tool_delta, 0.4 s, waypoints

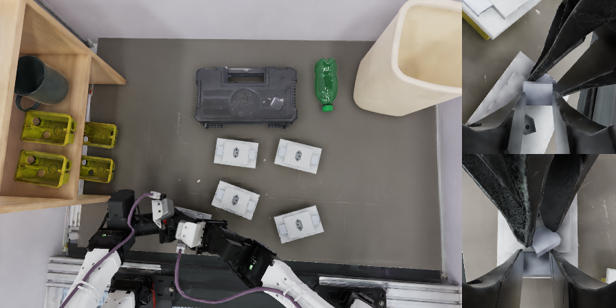R -135 795 -121, -78 60 17, 22 0 98, 26. L -162 785 -110, 94 33 10, 27 -50 -82, 26. Camera 861, -6 99 11, 100 6 0

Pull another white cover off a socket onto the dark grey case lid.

R539505485497512498474 L471492498507490494474
